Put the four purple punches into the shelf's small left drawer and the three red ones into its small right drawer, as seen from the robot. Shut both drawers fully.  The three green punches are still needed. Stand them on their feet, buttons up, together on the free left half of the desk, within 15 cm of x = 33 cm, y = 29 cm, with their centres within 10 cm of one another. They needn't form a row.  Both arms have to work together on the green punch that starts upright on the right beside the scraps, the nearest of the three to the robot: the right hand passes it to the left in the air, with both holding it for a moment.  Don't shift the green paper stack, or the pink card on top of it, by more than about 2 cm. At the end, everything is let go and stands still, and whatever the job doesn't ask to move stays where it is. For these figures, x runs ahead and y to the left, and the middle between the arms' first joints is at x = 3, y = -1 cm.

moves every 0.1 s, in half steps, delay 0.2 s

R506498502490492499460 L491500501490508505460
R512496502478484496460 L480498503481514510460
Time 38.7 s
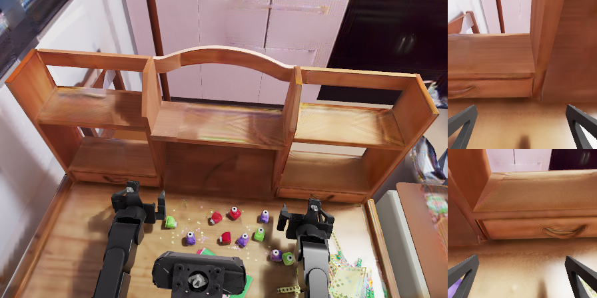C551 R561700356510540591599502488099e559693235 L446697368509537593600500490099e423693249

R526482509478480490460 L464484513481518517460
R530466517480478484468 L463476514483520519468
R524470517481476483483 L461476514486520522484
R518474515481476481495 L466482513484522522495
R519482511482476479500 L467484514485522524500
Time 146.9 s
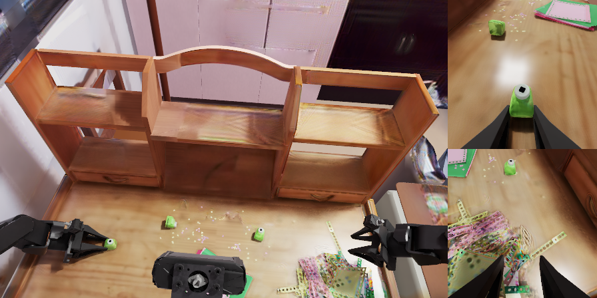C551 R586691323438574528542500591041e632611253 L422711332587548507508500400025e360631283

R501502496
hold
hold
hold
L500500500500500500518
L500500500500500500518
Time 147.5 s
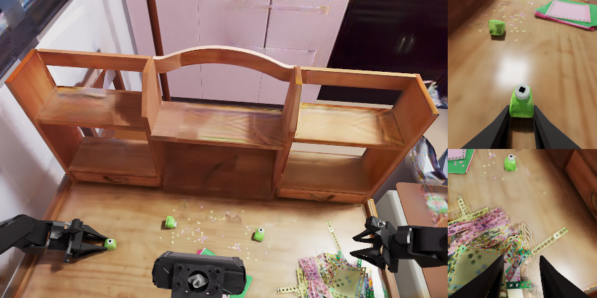C551 R586691323439574528542500591041e632610252 L421711332587548507508500400025e360631283

L500500500500500500514
hold
hold
hold
hold
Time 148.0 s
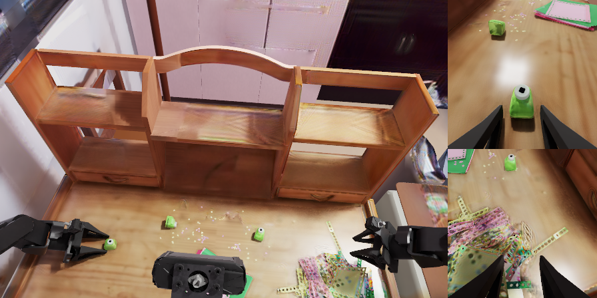C551 R586691323439574528542500591041e632610252 L421711332587548507508500400041e360630282

L499476502503500499500
L501450503
L513434507502502511509
L534432512503506520509
L557444518505510523506
L562464522503510527500
L564476516501510528500
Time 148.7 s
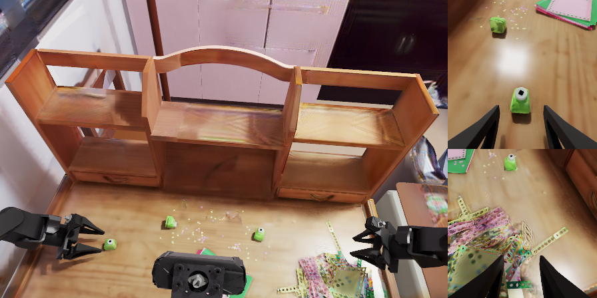C551 R586691323439574528542500591041e632610252 L421704332578562507510499400049e357624281

L569480514501512528500
L574482512501514526500
L572484513501512526500
L569484514501512528500
L570484512503512529500
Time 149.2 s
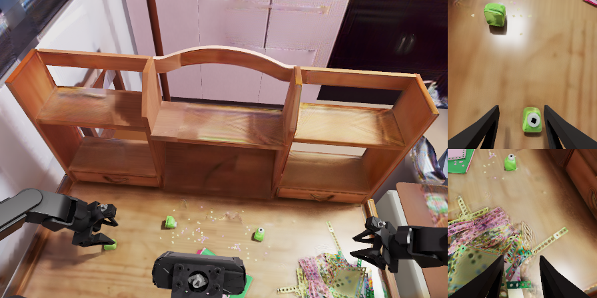C551 R586691323439574528542500591041e632610252 L429703336553585502506499400049e360626287

L571482515503512527500
L571484510501514528500
L567486513503512529500
L569484514503512529500
L566486511503512529500
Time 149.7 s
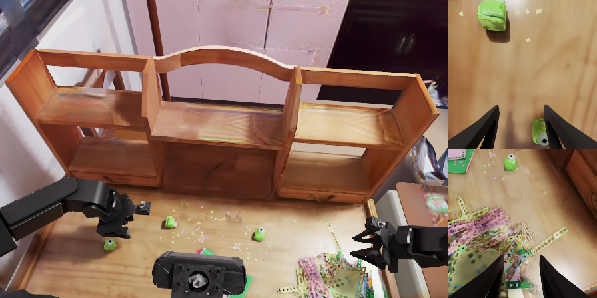C551 R586691323439574528542500591041e632610252 L438703340521598500502499400049e369631300

L567486513503512529500
L564486510502512530500
L563486514504512531500e581484584
L560488517504512531500e592436605
L547488523505512534500
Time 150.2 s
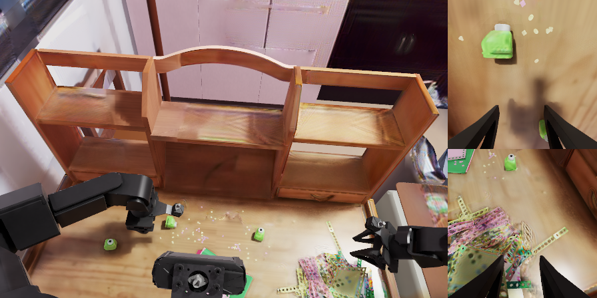C551 R586691323439574528542500591041e632610252 L450702343489599500496500400049e384635316

L529490519503508522500
L526494509502506518500e569448552
L519498507501504522500e572444549
L526488518503508520500
L533486516504506514500
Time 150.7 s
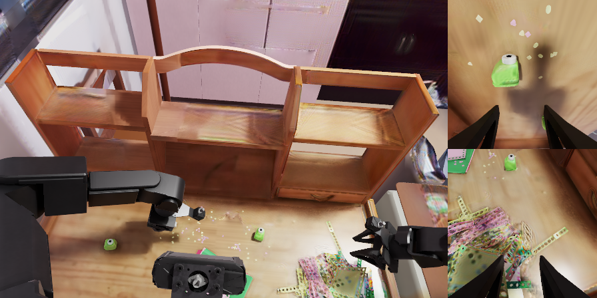C551 R586691323439574528542500591041e632610252 L457702345464593502492499400049e403622334

L514494507501502509500e549462524
L513492511503504510500
L516488514504504512500
L525492507502504511500e565468521
L523492508502504511500e567460522
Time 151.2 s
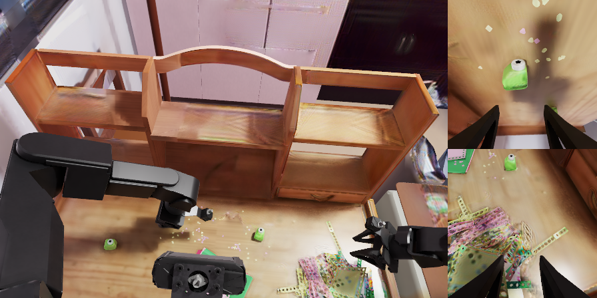C551 R586691323439574528542500591041e632610252 L460701347456590505490500401049e415615340

L515486516506506508500
L510492508
L504494501
L506494502
L506494502
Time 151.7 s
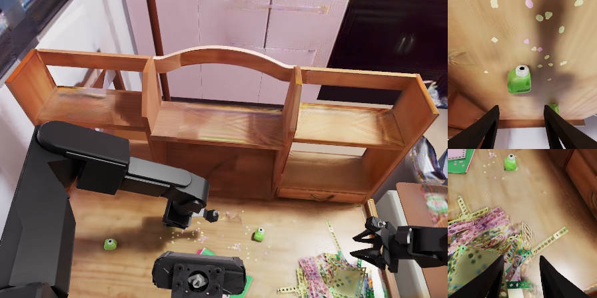C551 R586691323439574528542500591041e632610252 L463701348450587506488500401049e424611343

L503494503
L503494503
L504496501
hold
hold
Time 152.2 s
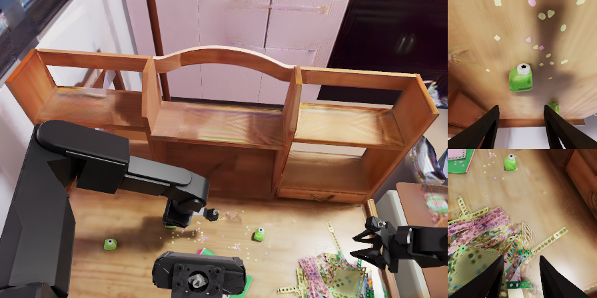C551 R586691323439574528542500591041e632610252 L463700348450587506488501401049e424610343

hold
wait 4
L496516499498498499500
L494532500496496501500
L492548499e522518504
L494560494e525528502
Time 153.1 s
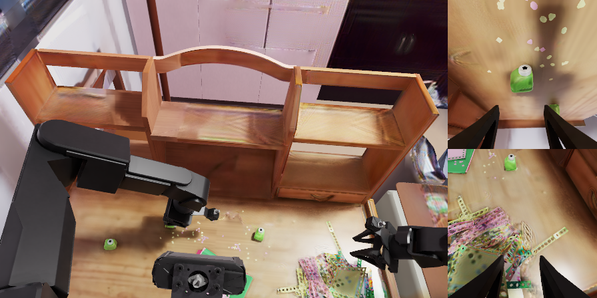C551 R586691323439574528542500591041e632610252 L463701349451587506488501401049e425611343

L496552494501500503500
L496550499
L494532498
L496516499
L499508496
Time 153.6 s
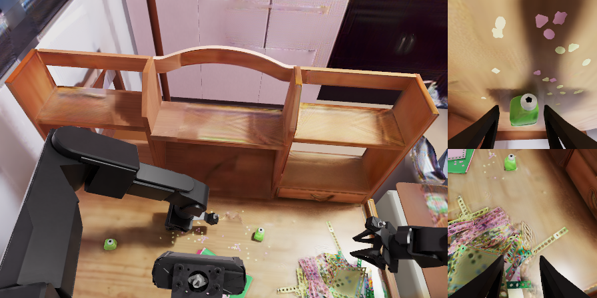C551 R586691323439574528542500591041e632610252 L463712349451587505491500400049e428615344

L498508495
L498504495500502500493
L499496496500502500493
L499494497500500500472
L498494499500500500477
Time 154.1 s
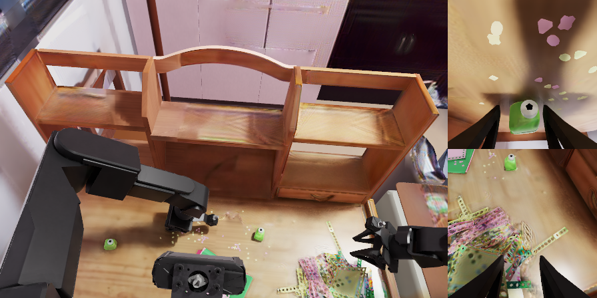C551 R586691323439574528542500591041e632610252 L463712349450587505490500400045e429616344

L499478502503500499489
L502460507504500499491
L502436505503502497491
L499422508503500497491
L496430499499498497490
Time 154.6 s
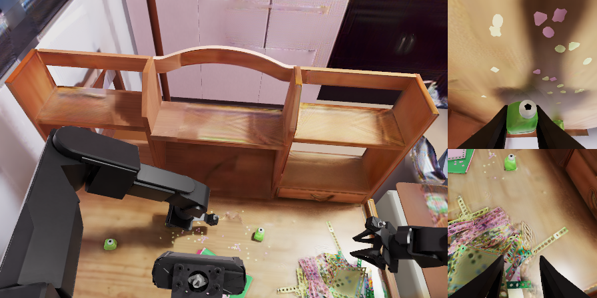C551 R586691323439574528542500591041e632610252 L463709350450586507489502401029e428614344

L501448490494500498490
L501472490e500468500
L501484496e502476501
L495488502
L500494494
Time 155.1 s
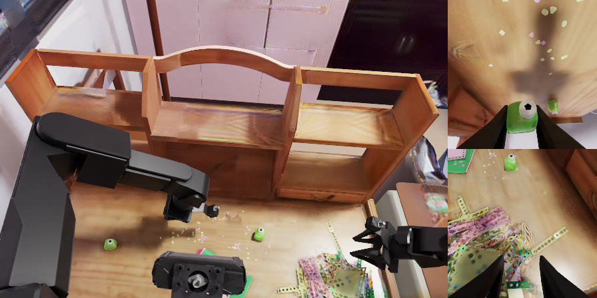C551 R586691323439574528542500591041e632610252 L463698349450587505490500401029e426606344

L500494494
L500494494
L499496497
L498496499
hold
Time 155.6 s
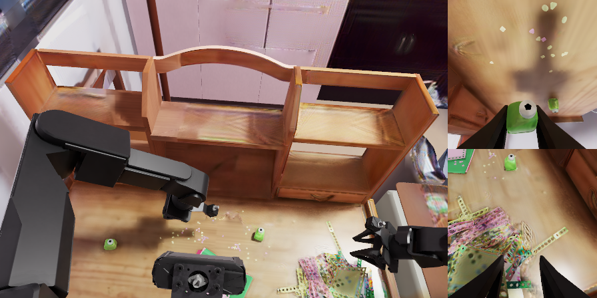C551 R586691323439574528542500591041e632610252 L463697349450587505489500401029e426605344

hold
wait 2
L492500493500496487490
L486502486498494476490
L469500479496492469490
L473498480498492463490
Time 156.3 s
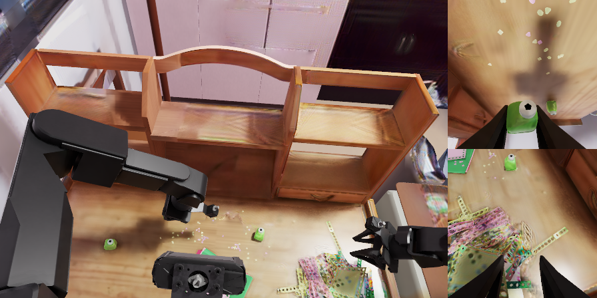C551 R586691323439574528542500591041e632610252 L462697347455589504491500400029e422604343

L474498472499492461490
L475500470499492461490
L475502468499492461490
L473506467498492463490e396534435
L472504465496492463490e398534428
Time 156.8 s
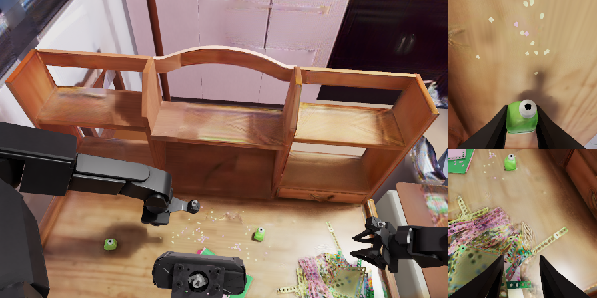C551 R586691323439574528542500591041e632610252 L456697343487599501499501400029e399603334

L473506467498490459490
L471502473503490463490
L472502471502490465490
L470504466500492464490
L468506470502490465490
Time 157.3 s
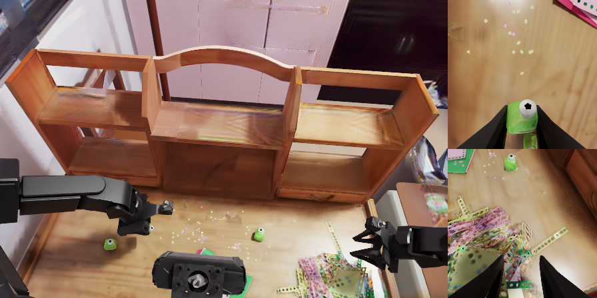C551 R586691323439574528542500591041e632610252 L450697336523597502506501400029e377607318

L467506473504490465490
L468506472502492465490
L465506473502490465490
L461508478503488467490
L457512478504488470490
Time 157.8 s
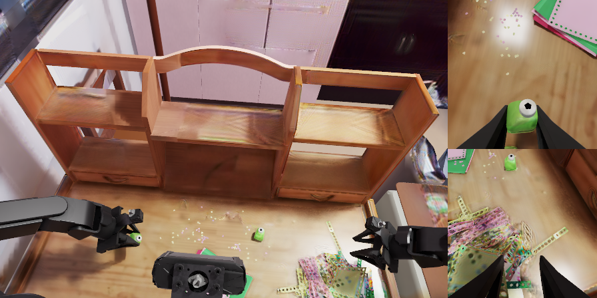C551 R586691323439574528542500591041e632610252 L446696329557582507512500401029e364608301

L456514480506488470490
L454516479504488470490
L453518477504488470490
L450530478506488472490
L451542472503490473490
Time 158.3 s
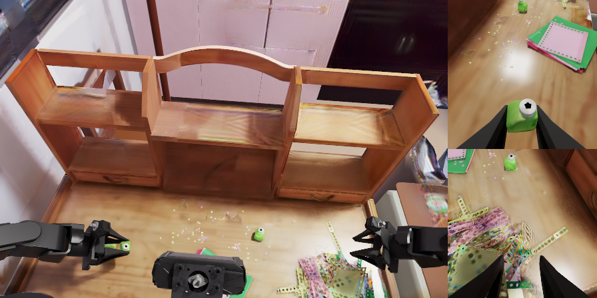C551 R586691323439574528542500591041e632610252 L441694323582555517520501402029e359608291

L461556478500492489490
L472562488497496503490e505536504
L492548493498500499490e507536509
L496534501
L492528504
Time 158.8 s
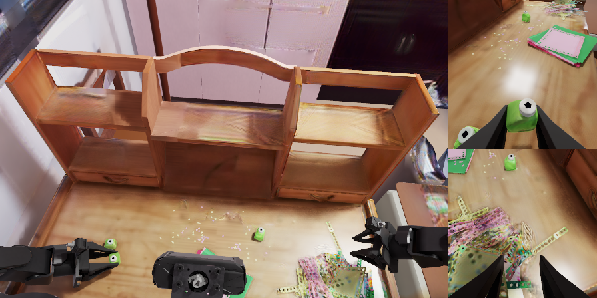C551 R586691323439574528542500591041e632610252 L434702318588541523526499403029e358613289

L491528501
L494530498
L494528498
L494526498
L492528497
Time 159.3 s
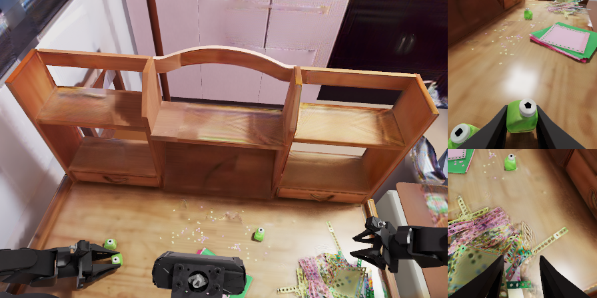C551 R586691323439574528542500591041e632610252 L434706320589539524527499404029e360617291

L493524495
L494518494
L494514494
L494514494
L494514492
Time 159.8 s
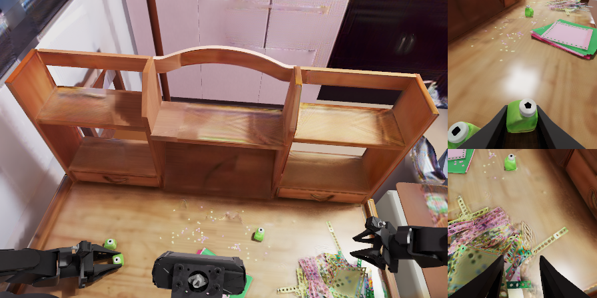C551 R586691323439574528542500591041e632610252 L434708320589539525527500404029e361619292

L494514494
L495510496
L499504497
hold
hold
hold
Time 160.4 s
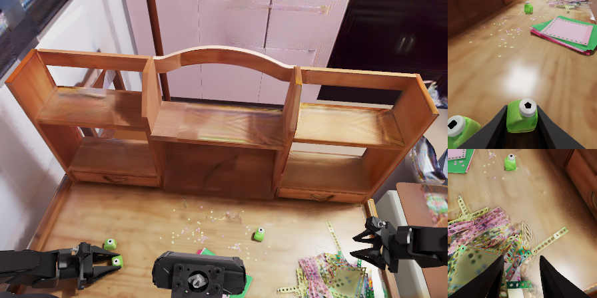C551 R586691323439574528542500591041e632610252 L433710319588541524527500404029e361620292

hold
L500500500502502501518
L500500500502502501518
L499500502500498500514
hold
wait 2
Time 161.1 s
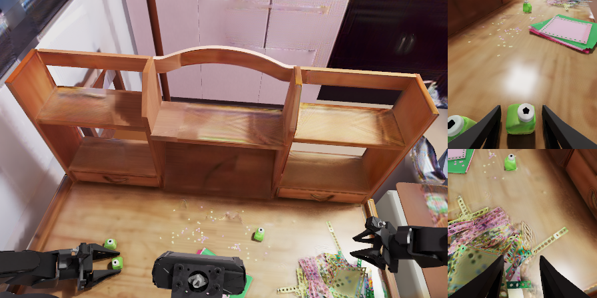C551 R586691323439574528542500591041e632610252 L433710319588541524526501403045e361619292

hold
L502474501503500499500
L501448503
L516434508501502503505
L533432520504504508505
L564448523502510507500
L579468517499512508500
